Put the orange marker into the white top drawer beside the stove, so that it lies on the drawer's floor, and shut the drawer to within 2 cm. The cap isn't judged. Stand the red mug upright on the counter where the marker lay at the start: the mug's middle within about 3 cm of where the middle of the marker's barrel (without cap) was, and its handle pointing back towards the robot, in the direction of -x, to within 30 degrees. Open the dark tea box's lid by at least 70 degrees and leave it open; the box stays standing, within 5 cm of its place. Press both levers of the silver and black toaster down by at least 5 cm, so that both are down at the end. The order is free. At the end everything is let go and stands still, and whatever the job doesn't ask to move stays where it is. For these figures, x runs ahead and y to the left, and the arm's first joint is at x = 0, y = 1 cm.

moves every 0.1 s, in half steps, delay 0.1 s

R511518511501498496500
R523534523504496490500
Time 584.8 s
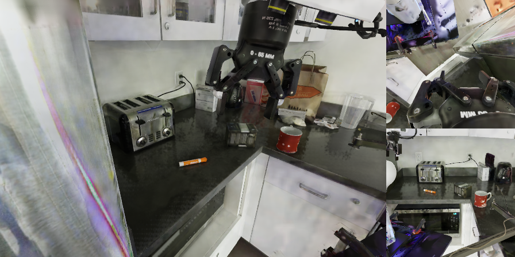C526 R524531324488598486403485483088e605446240

R537554539506494486494
R545568551507492482494
R548574556508490480500
R550576558507488479500
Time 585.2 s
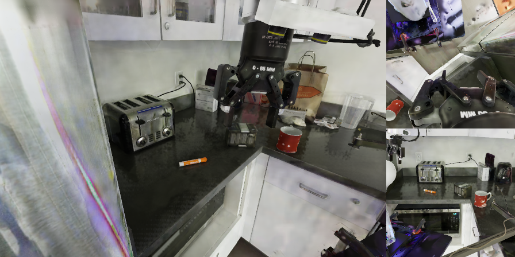C526 R530539329496599488402493480082e603445243

R548576556508488477500
R548574556508488477500
R534554542507490484500
R534554542507490484492
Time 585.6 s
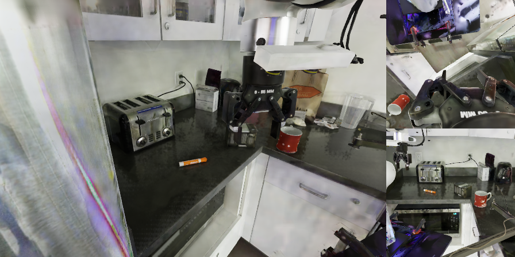C526 R537550336507599490403504476082e598443250

R537556548507490484492
R545564554508488480494
R534550542506490486500
R534554542506490486500
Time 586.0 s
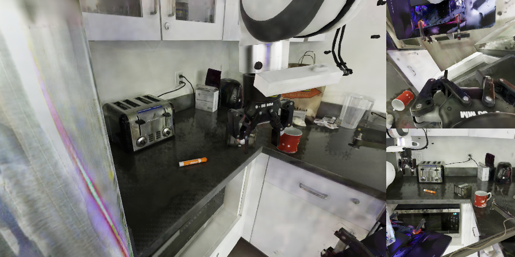C526 R542557341514599493405512473073e594442255

R536558547507490484500
R544566552508490480500
R533552541507494484500
R533556541507496484492
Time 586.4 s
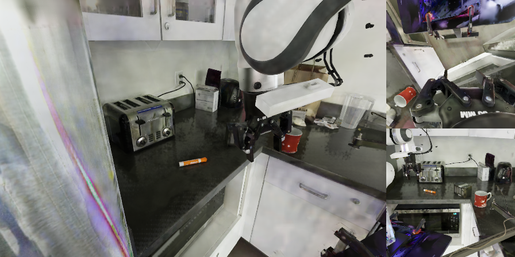C526 R547565347522597497407520468074e591441262

R534558545508494483492
R541564552510494482494
R530552541507496487500
R530556541506496486500
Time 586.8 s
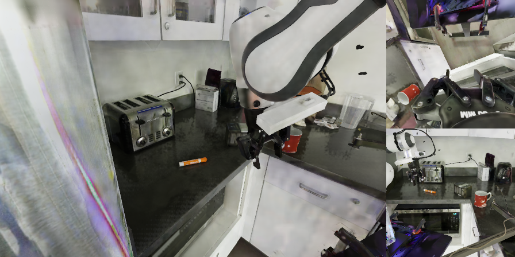C526 R554575353531595501411530465066e587441272

R533558547507494484500
R537564556510494482500
R523550548508496486500
R523554551507498487492
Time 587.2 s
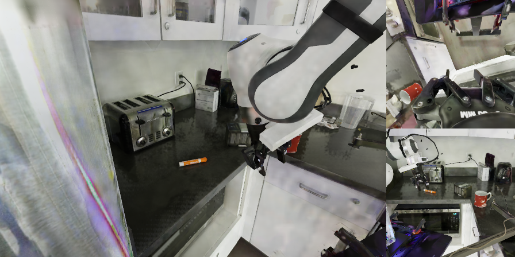C526 R561583358539592505416538462066e585443281

R524558555507496484492
R533564564508494483494
R524552552507496487500
R526558554507498487500
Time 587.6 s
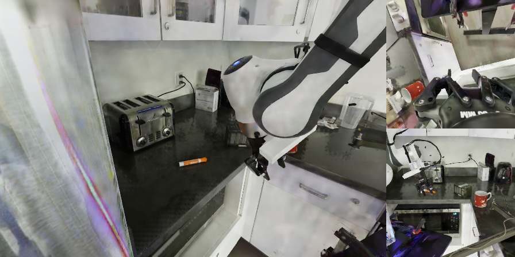C526 R565590363546588509420545461058e583445291

R530562558508496486500
R537568565510494484500
R528554554507498487500
R528558554507498487492
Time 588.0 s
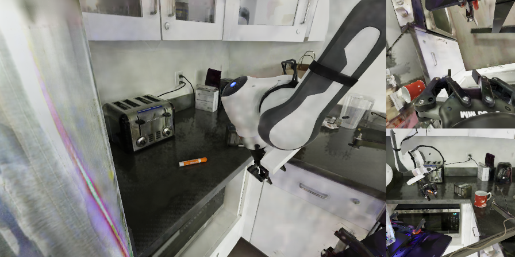C526 R571599369553584513426553459058e581450303

R528560559508496483492
R537566565511494480494
R528552554508496483500
R534554554508496480500
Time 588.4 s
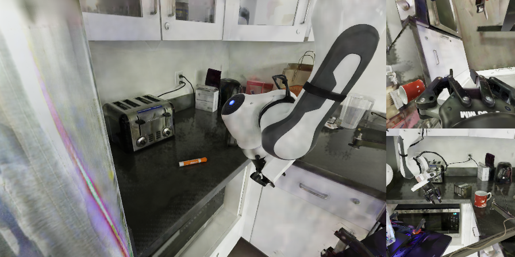C526 R575607374556581516430557458049e580455311

R538554558510494479500
R545558565513492476500
R536546552511496480500
R540548554511496480495
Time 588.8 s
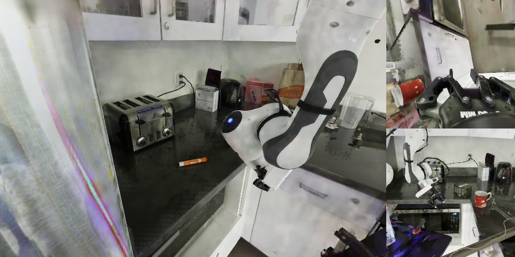C526 R581615379562576520436564457050e577462320

R547548558511494477495
R558552563513492476500
R544540552511494480500
R550542552511494480500
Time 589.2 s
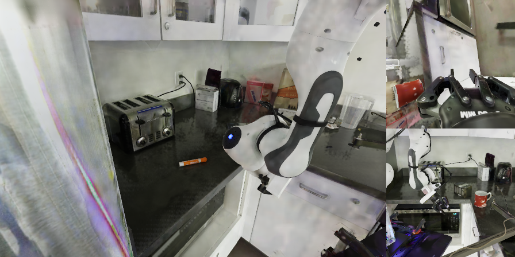C526 R589624385568569524444570457045e574471328

R555540552513494479500
R565542556513492476500
R551532548511494480500
R550532546511494483500
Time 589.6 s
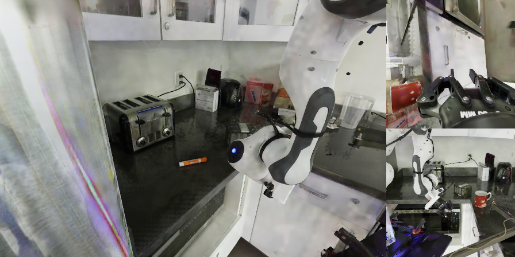C526 R598630390573563528451576457045e573479333

R545526545511494483500
R544522544511494483500
R540518539511494483500
R531516537511494486500
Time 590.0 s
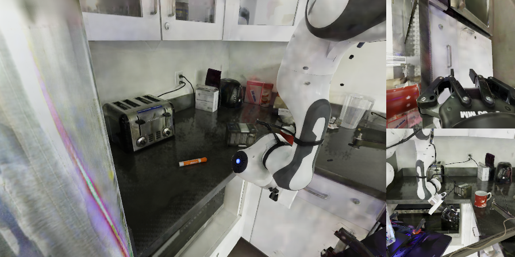C526 R604635393576558531457579457045e572485336

R521510532511494489500
R518506530510496490500
R517502528508496491500
R517500528508496491500
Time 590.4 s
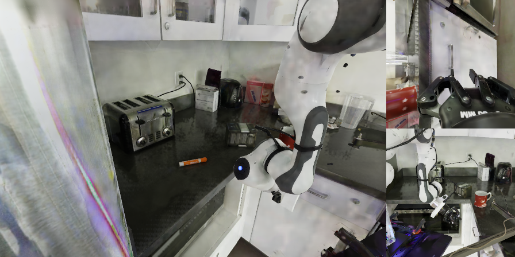C526 R607637395577555533460581458045e571488338

R518500527508496491500
R518502527510496490500
R516502524508496491500
R511500523508498491500
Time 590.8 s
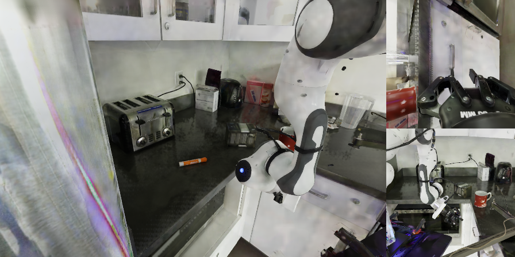C526 R610638396578553534462582458045e571491339

R506496520508498494500
R504492518508498494500
R503490517507498496500
R503490517507498496500
